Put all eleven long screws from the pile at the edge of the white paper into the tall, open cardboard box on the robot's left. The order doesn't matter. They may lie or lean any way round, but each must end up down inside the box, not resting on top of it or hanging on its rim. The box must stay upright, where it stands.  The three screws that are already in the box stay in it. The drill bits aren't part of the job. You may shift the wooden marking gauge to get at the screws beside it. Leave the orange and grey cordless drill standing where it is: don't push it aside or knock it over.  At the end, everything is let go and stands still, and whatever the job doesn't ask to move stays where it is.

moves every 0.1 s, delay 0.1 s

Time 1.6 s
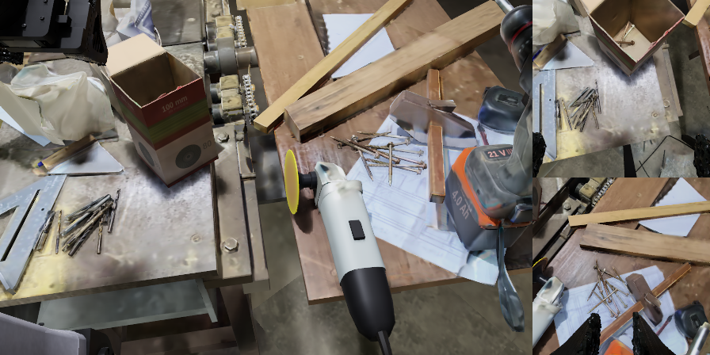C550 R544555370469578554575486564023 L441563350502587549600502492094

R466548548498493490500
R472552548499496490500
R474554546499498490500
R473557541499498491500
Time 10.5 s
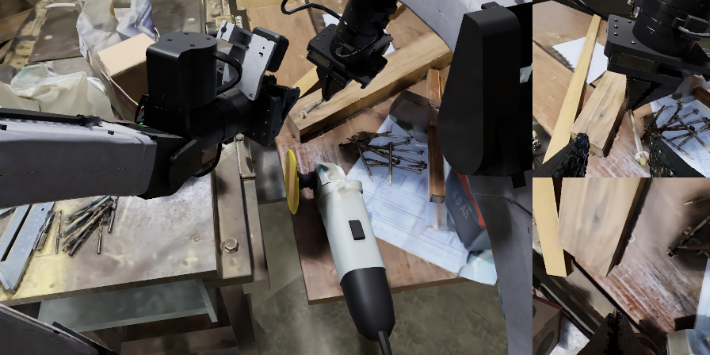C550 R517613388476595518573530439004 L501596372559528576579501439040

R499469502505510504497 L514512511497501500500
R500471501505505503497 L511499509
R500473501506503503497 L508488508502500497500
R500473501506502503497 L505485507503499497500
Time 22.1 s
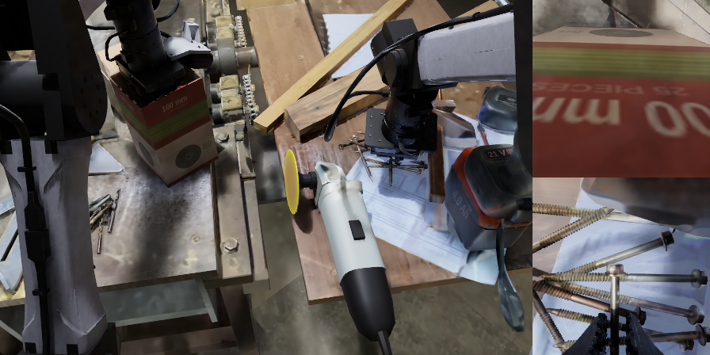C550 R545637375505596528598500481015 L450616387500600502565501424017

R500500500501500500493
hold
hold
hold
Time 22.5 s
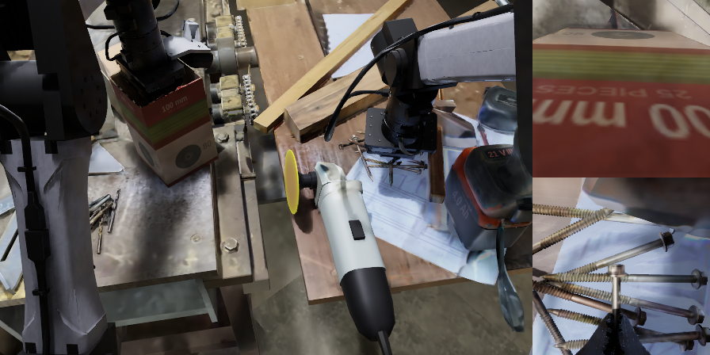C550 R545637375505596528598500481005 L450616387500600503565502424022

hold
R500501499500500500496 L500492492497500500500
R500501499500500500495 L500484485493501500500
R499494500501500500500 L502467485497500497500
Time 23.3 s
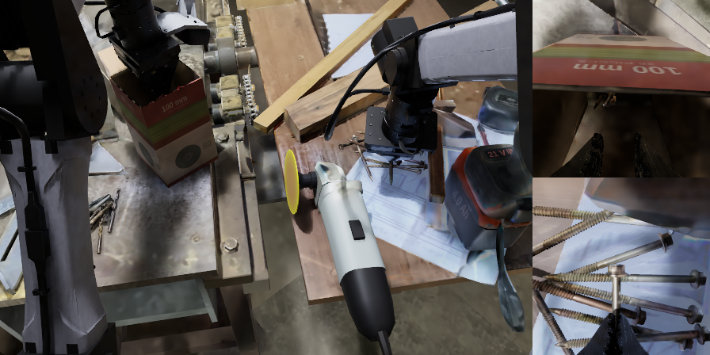C550 R544635375505595530598501481004 L451605388504600507565503424022

R498457491501502500498 L536438524537490475500
R495455484497507503498 L542449520535491472509
R492451484495512505498 L546457518532491471509
R474451490492519513498 L549462511530494470505
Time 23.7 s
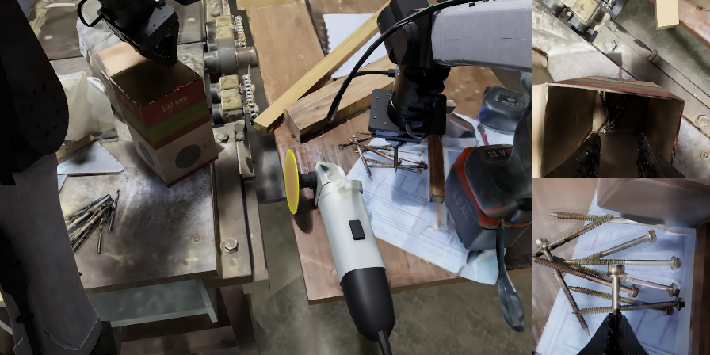C550 R545625373505595531598502479004 L458592389520592534573509432028

R457453496490524520498 L552459506531495470500
R445462504489528524498 L553456505534497470500
R442479507485531525498 L553453507538497470500
R443497491475531523498 L555456509541497471500
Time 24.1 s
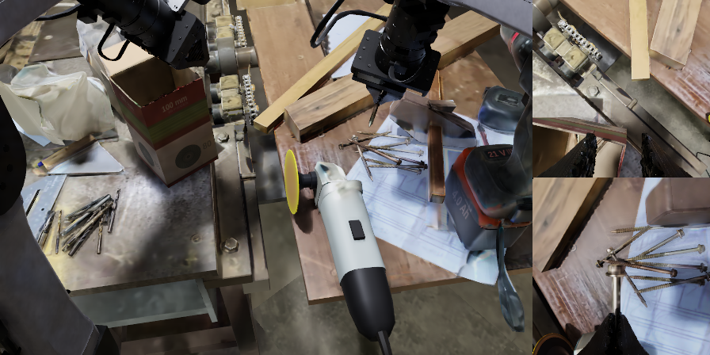C550 R533606378493594532589520460004 L471590387536577553578506438030

R444501476468529523498 L557458509543497472500
R454497492480523518498 L557457501542498471500
R463491517495519512498 L552453493541497469500
R477496519500513506498 L544453480538498469500
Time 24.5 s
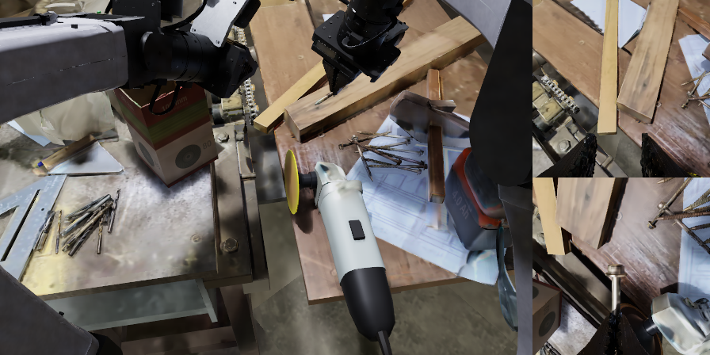C550 R518603380478595521572530437004 L488593383550552569579506439030

R487502511499508503498 L538454471535500470500
R493508501497505501498 L530468484524499478500
R494508501497503500498 L524481501513498485500
R494508501497502500498 L517496510503498492500
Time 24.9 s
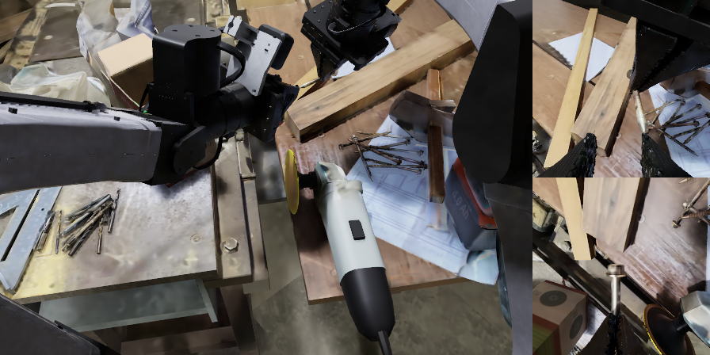C550 R515600384477594525566534433004 L502595374560530575577503437030

R494508500497502500498 L513518508494500498500
R495508499 L509507505496500497500
R497506497 L506493503500500496500
R499502498 L504485502503499495500
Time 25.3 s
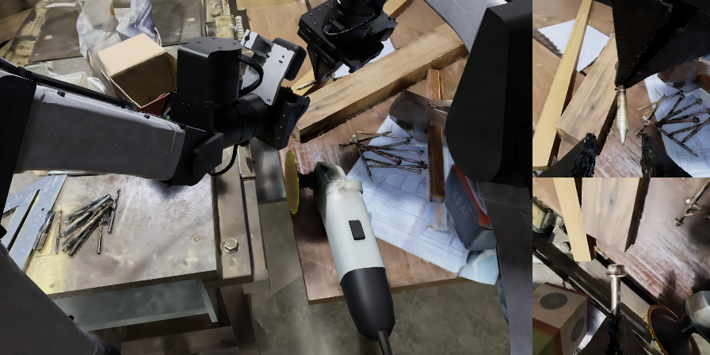C550 R514602384477594523564533431004 L505603376559535573578500437030

L504483502504499495500
L504483502504499495500
L503483502504499495500
L502484503504499496500
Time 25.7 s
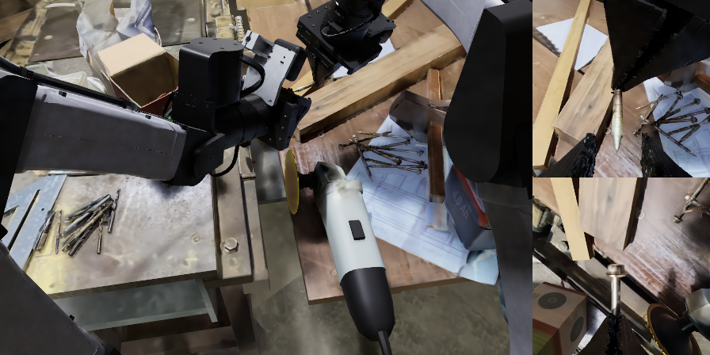C550 R513602384477595523564532430004 L505603375559535572578499437030

L501484503504499496500
L501485503504500497500
L501487502504500498500
L501489501504500498500
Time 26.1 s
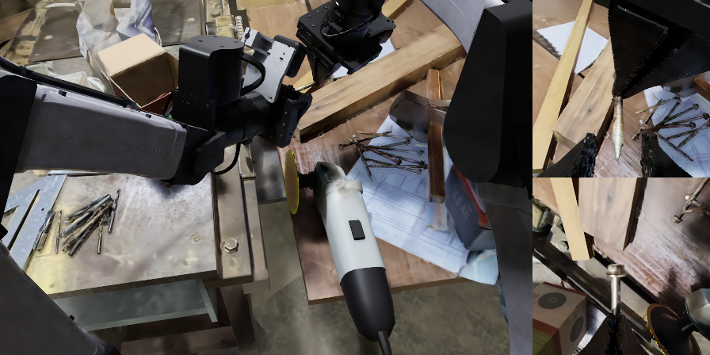C550 R513602384477595523564532430004 L506602376560534573578497438030

L500492500503500499500
L500494499
L499497499
hold
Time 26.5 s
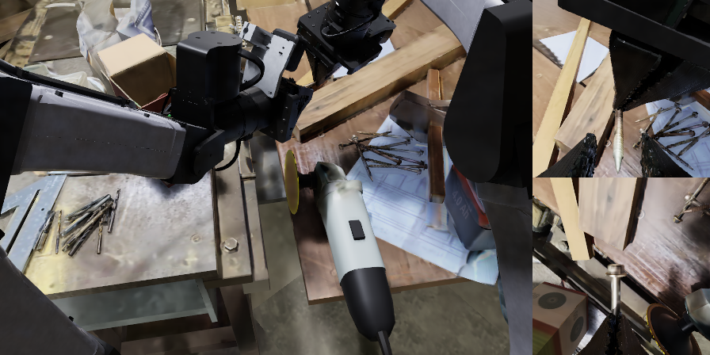C550 R513602384477595523564532430004 L506599376560530574578498438030

L500503499
L500504499
L500503499
L499503499
L499503499
L499503499
L499503499
L499503499
L500503499
L499503499
L500502500499500500469
R500500500 L500501500500500500469
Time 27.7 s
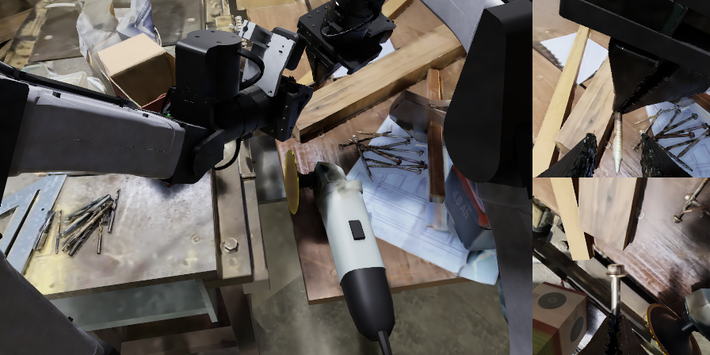C550 R513602384477595523564532430004 L506599376560530574578498438021

R500500500500500500520 L500501500500500500488
R500500501500500500520
R500500500500500500514
hold
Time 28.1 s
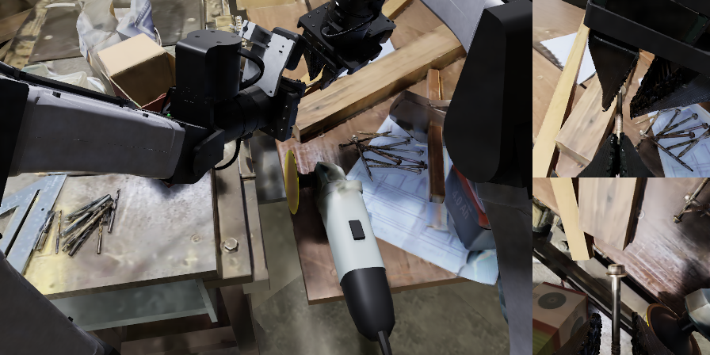C550 R513602384477595523564532430022 L506599376560530574578498438004

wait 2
R508489503502500501500 L496501493499501501496
R516478506504500501500 L491502486497502502496
R514478505504499501500 L480508475491502507496
R512481505504499501500 L471517466484502512496
R509492501504488497500 L467525473472502520496
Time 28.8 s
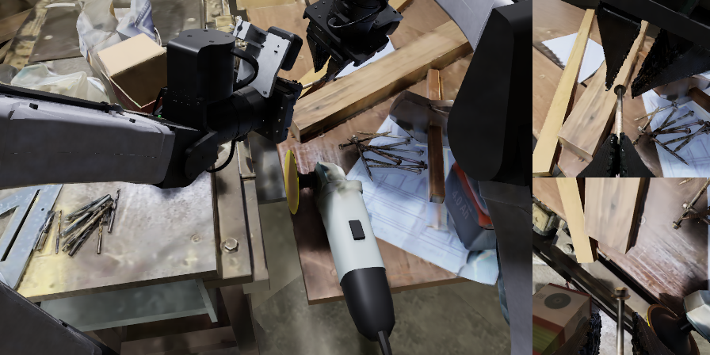C550 R516599385477594525563534431022 L503596373559531574578499438004

R507498498505477493500 L467535480461501527496
R508503499506470491500 L470524485458502529496
R511507500506467489500 L470511483459503528496
R513511500505465488500 L463507473460504527496
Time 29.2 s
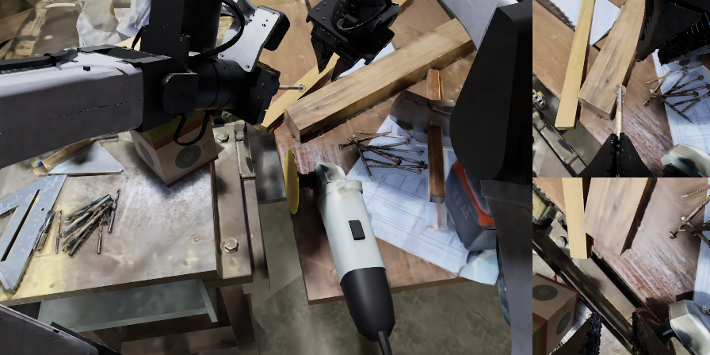C550 R517599384477594524577533445022 L496593373550557565579500439004

R515515500504465487500 L457503466461505527496
R516519500504464486500 L449497461464506526496
R516520501503464486500 L445489459466506524496
R516521500502464487500 L440486467472506522496
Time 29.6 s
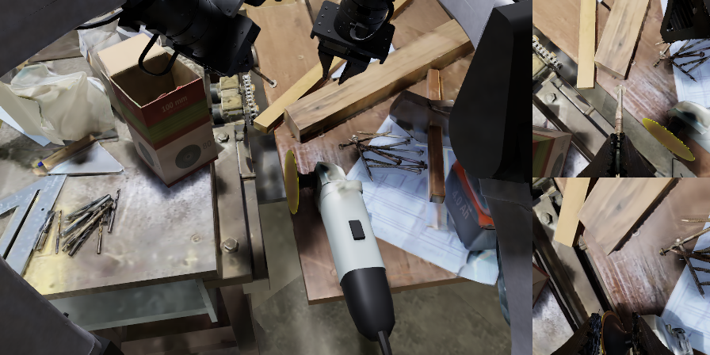C550 R519602384479595522593526475022 L486583372537579548578502437004

R517523499501464487500 L437485475478506519496
R517522499501464487500 L435490489486506517496
R517520498501464488500 L435493501491506516496
R517522496500464488500 L436504505490504515496
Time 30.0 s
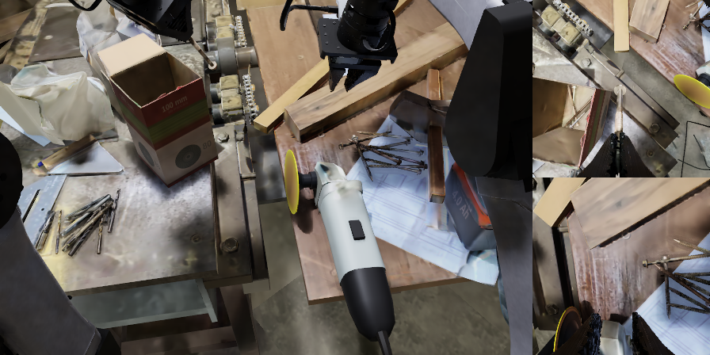C550 R522606384483597518598516509022 L467571373524587543577510437004

R517524495498463488500 L437513507488503514496
R517525496498463489500 L457538510482504513496
R517524496497463489500 L476557515478507513496
R518523498499463490500 L492570514474508511496
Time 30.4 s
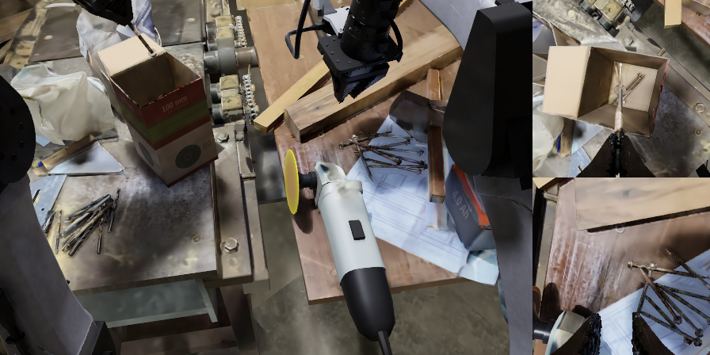C550 R525610384486598514591507542022 L449572381512591541576518437004

R518524500500464490500 L500574510473509510496
R519530505501466490500 L501568503475508510496
R519535511503469490500 L500561498477507510496
R519538522507474491500 L499555495479506508496
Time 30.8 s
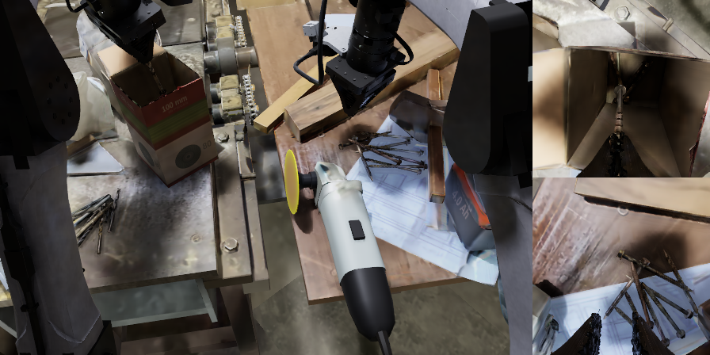C550 R529616383491599508572501569022 L449593389505597522570512429004

R519540530510479491500 L498553493480505507496
R518537516505484494500 L500547500488504504496
R516533499498488496500 L502542509496503502496
R512523495496492497500 L502536496493502500496
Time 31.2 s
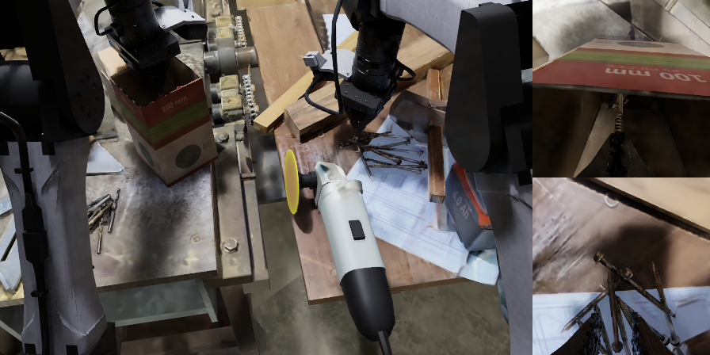C550 R533627385496600509557495582022 L449606392500599512567509426004

R508512500498495498500 L501535479487502500496
R506508504500497499500 L501526476486502500496
R505507504 L500519478488502500496
R505506505 L501512484490502500497
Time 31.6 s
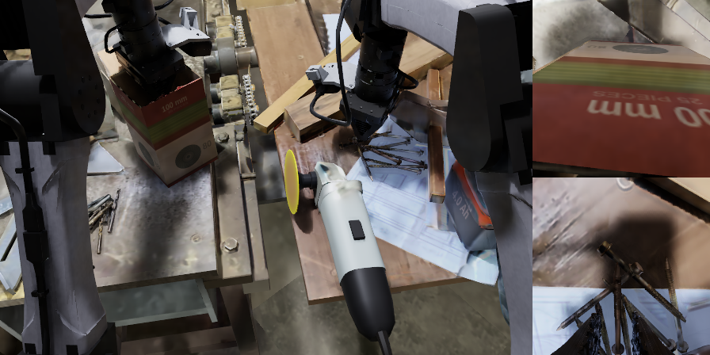C550 R534629384497600506553497585022 L450613391500599510566507425004

R505506505 L501512484491502500497
R505506504 L501511484491502500496
R504505503 L501511484491502500496
R502502502 L500510486492501500496
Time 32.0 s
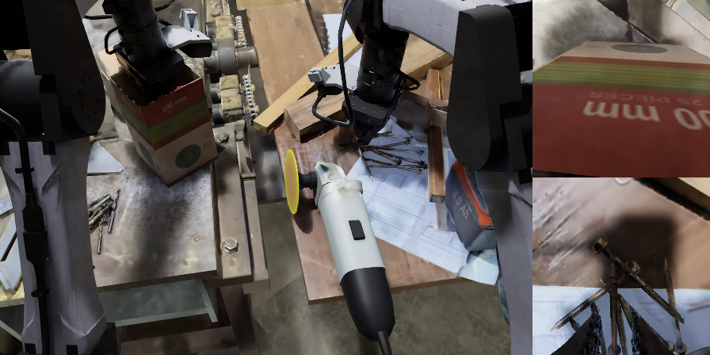C550 R535631384497600506552497585022 L450613391500600510566507425004

L500509487492501500496
L500509488492500500497
L500508490494500500496
L500505494496500500497
